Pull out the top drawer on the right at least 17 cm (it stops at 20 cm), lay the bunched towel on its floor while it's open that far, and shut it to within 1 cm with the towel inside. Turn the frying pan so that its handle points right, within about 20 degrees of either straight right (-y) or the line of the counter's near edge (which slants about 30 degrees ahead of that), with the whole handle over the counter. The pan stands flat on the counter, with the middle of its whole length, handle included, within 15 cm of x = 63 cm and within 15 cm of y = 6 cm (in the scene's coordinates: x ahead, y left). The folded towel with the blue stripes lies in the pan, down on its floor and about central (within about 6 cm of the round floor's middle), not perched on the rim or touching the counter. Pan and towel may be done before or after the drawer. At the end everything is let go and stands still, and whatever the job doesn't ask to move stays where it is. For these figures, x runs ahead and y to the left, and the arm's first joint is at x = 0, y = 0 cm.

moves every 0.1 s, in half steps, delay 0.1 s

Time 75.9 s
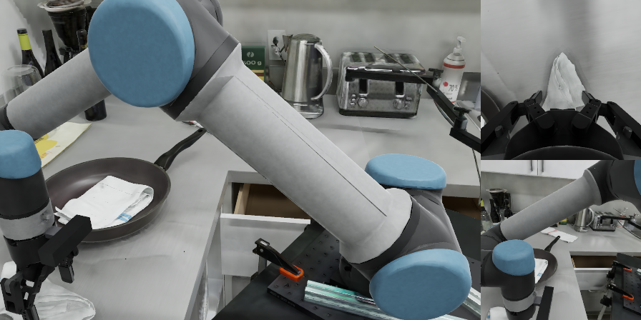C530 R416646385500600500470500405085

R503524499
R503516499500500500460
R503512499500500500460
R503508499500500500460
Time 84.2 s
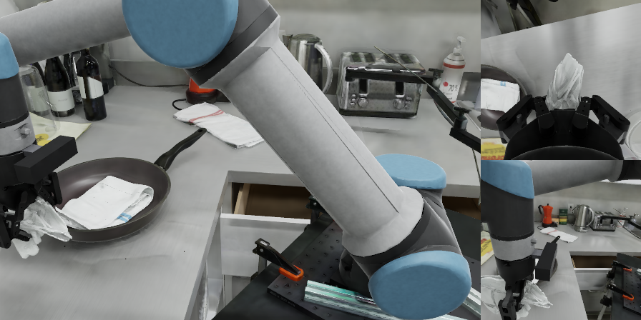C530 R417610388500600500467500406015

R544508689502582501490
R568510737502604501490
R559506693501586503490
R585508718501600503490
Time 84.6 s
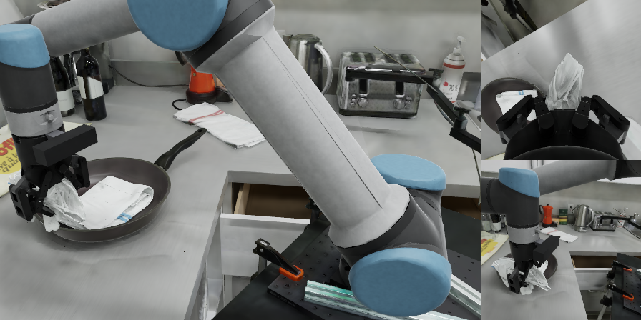C530 R421612407500600500441500419015

R615510737499614502490
R599506692500594500490
R632510714500612500490
R667512726500628500490
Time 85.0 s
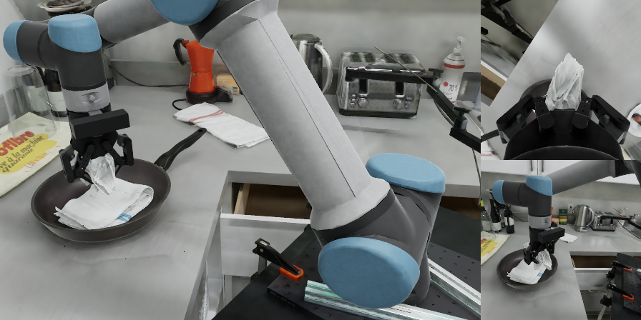C530 R434614436500600500411500455015

R640510680502606501490
R674512691502622501490
R706516688502634501490
R671512647502608501490
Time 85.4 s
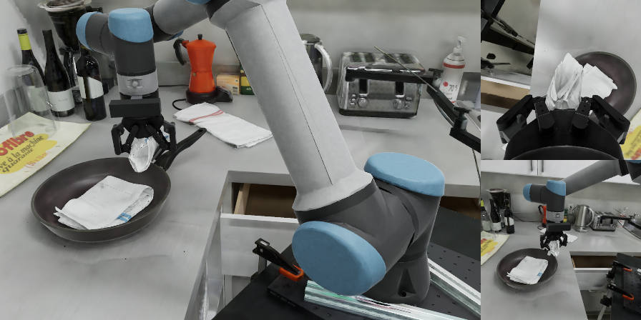C530 R453616460500600500400500504015

R701514645502622501490
R721516633502630501490
R679512601502604501490
R699514591502614501490
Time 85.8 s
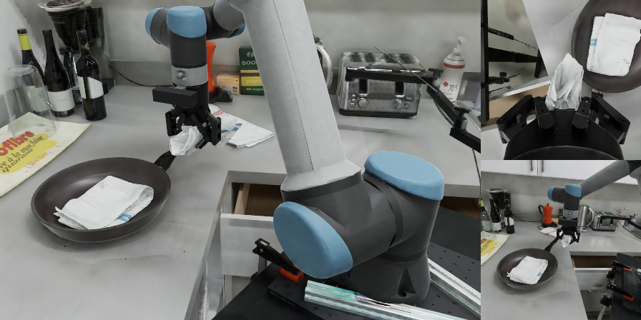C530 R478618478500600500415500553015

R704514576500616500490
R716516564500622500490
R711516550500620500490
R690514534502608501490
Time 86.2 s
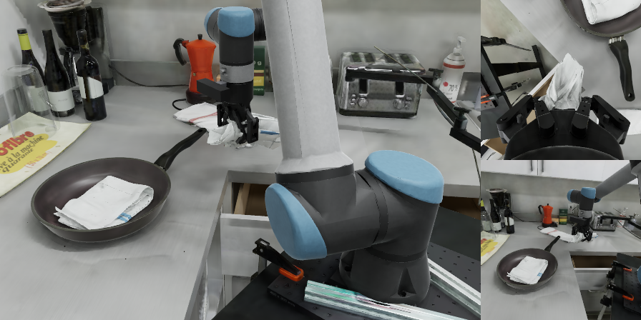C530 R499620486500600499443501582015

R657510521502590501490
R615506510502566501490
R572502505502544501490
R542500502502526501490
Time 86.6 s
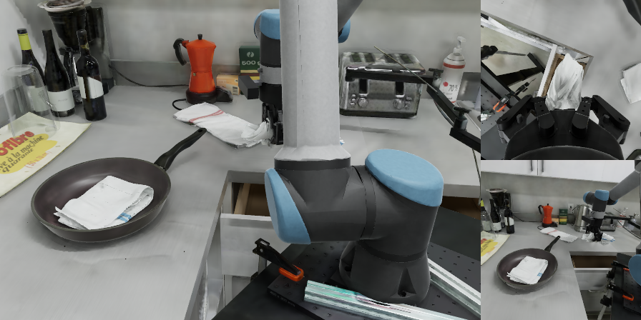C530 R520622489500600499482501598014

R521498502502514501490
R511496501500506500490
R504496502
R502496501
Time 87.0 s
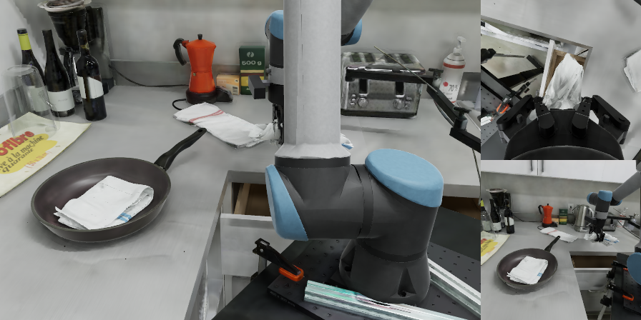C530 R523623489500600499487501599014

R499496502
R499496502
R499496502
hold
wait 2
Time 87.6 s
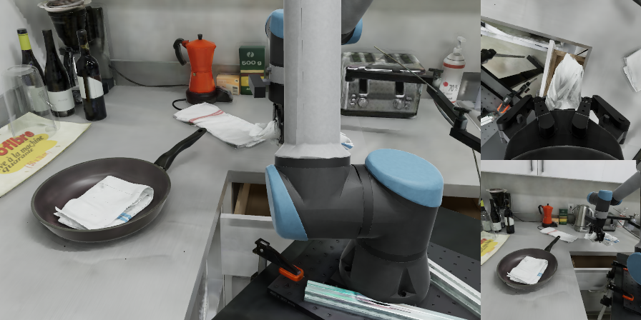C530 R523622489500600499488501599014

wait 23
R500512500
R500524500
R500536500
R500544500
R500548500
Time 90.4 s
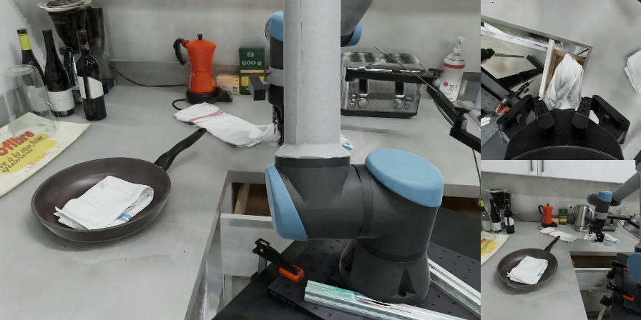C530 R523624489500600499488500599014

R501550498
R501550498
R501544498
R500544500
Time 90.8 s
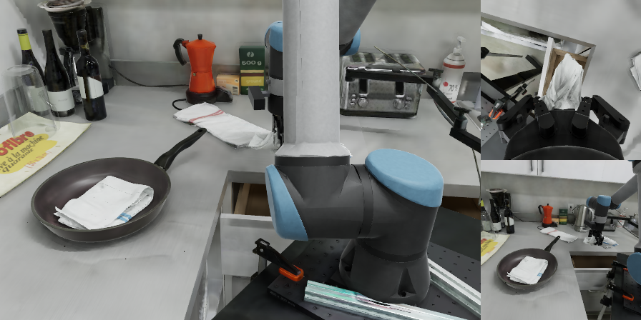C530 R523631489500600500487500599014

R500544500
R500546500
R500548500
R501550498
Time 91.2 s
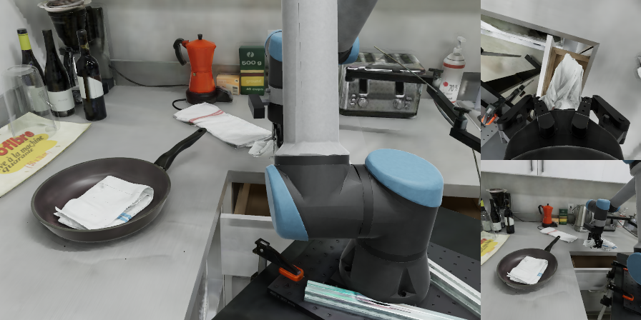C530 R523636489500600500487500599014

R501550498
R501552498503500499490
R501544498
R500544500
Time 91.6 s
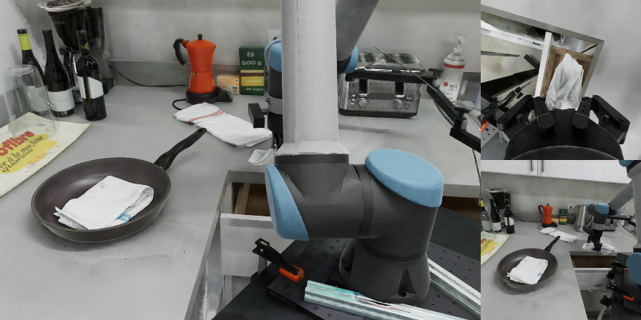C530 R523642489500600500487500599014

R500544500
R500546500
R500548500
R499550497
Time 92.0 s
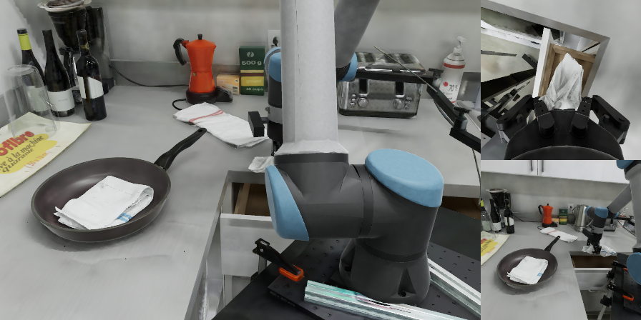C530 R523646489500600501487499599014

R499550497
R499550497
R501544498
R501544498
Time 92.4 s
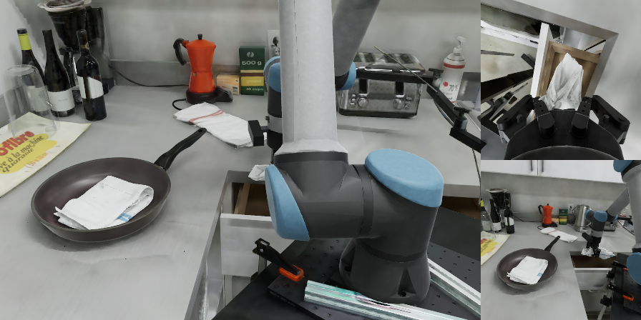C530 R523653489500600501487499599014

R500544500
R500546500
R500548500
R501550498
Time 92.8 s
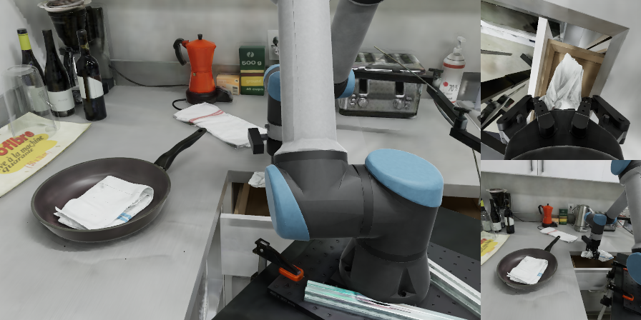C530 R523658489500600501487499599014

R501550498500498500490
R501550498
R501550498500488500490
R502550501500480500490
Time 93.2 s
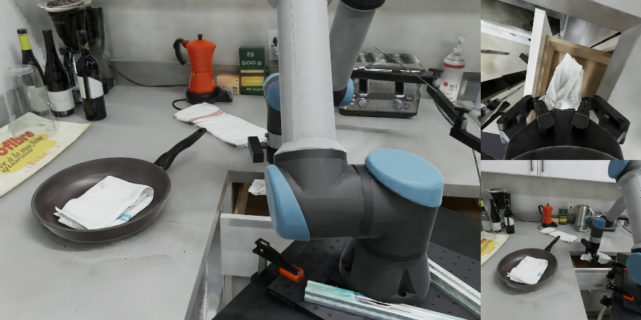C530 R523663489500600501487499599014

R502548501498476499490
R504546502498464499490
R505546503500456500490
R507544504500448500490
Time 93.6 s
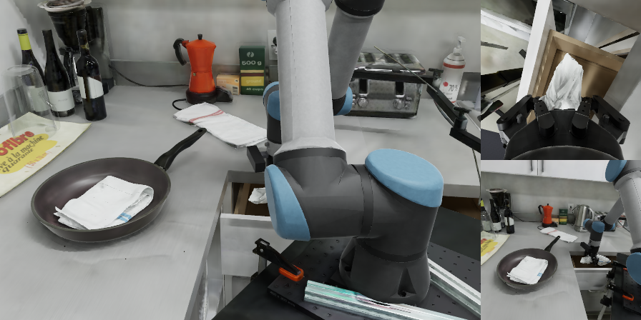C530 R523669488500600500475500597014

R508544507500442500490
R508544507500440500490
R508544507500438500490
R508544507500438500490
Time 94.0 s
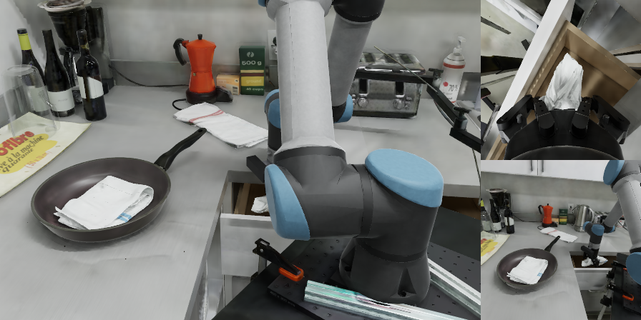C530 R524674489500600500452500588014

R508544507500438500490
R507544508500442500490
R507546508500444500490
R507540508500456500490
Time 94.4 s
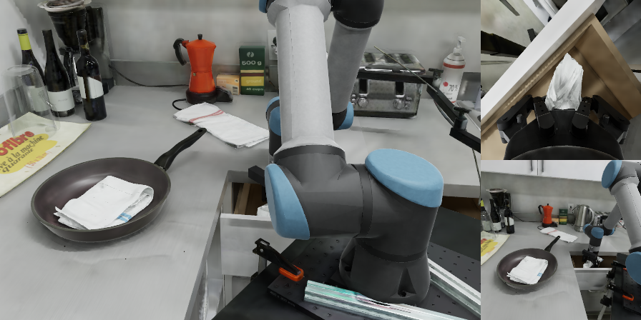C530 R525680489500600500431500573014

R506540510500468500490
R507542513500478500490
R506544514500486500490
R506546514502490501490
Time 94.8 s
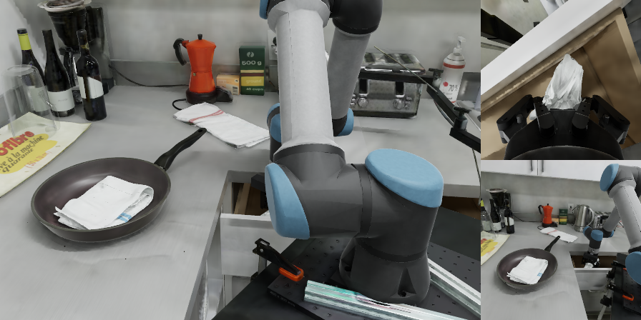C530 R525684490500600500422500563014

R508548515502494501490
R506546514502494501490
R505542512
R504536509
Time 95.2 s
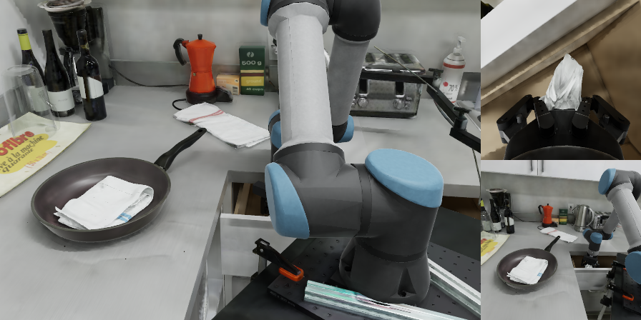C530 R526690491500600501420499560014

R503528506
R502522505
R500516504500500500540
R500510504500500500540
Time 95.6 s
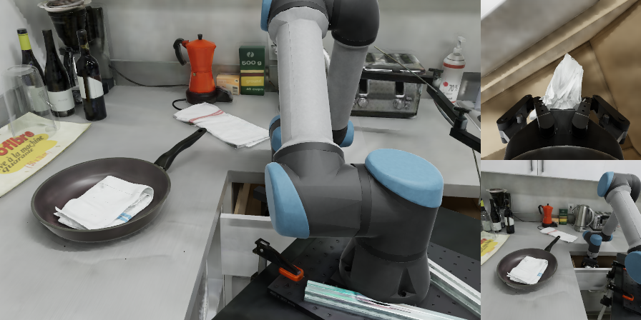C530 R526693492500600501420499560014

R501506503500500500540
R501504503500500500540
R501502503500500500540
R501502503500500500532
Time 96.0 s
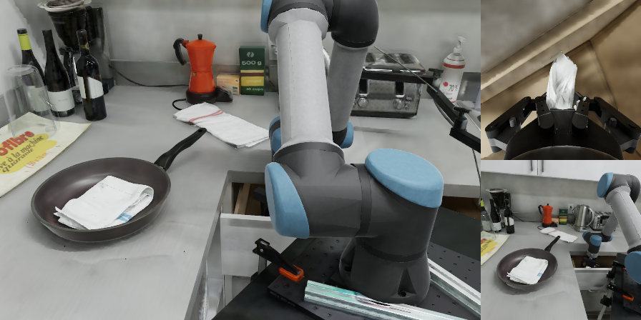C530 R526694492500600501420499560054

R501502503500500500518
R499502502500500500518
R500500500500500500508
hold
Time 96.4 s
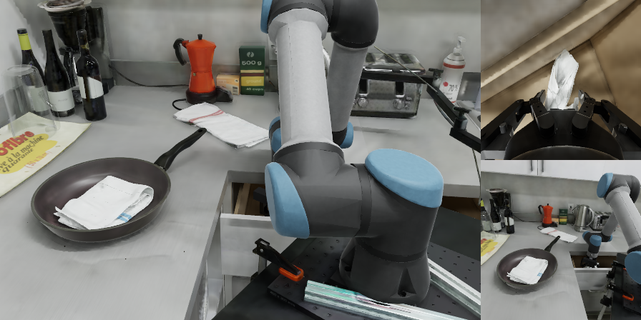C530 R526694492500600501420499560071

hold
hold
hold
hold
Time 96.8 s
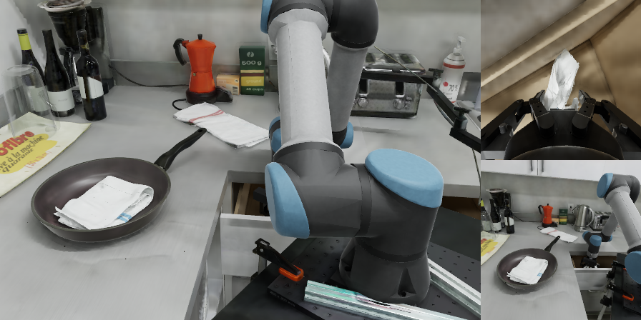C530 R526694492500600501420499560072

hold
hold
hold
hold
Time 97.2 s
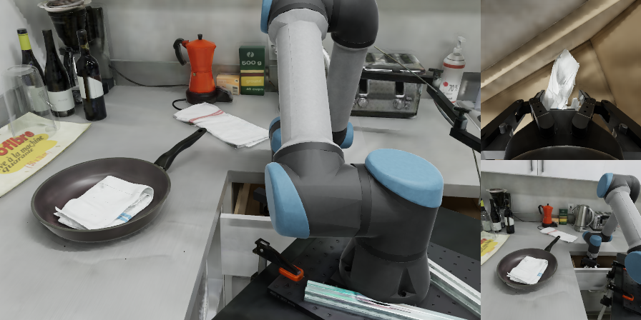C530 R526694492500600501420499560072

R500488500
R500476500
R500464500
R501456498
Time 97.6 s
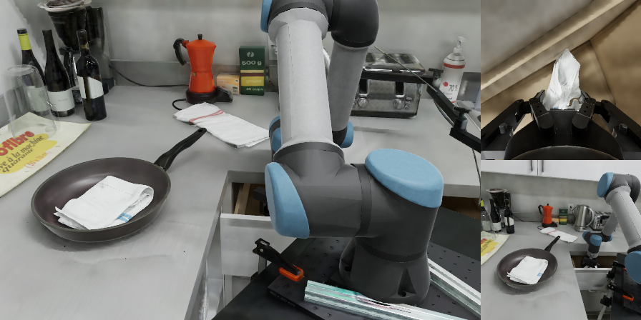C530 R526692492500600501420499560072

R499452497
R499452497
R499452497
R499450497
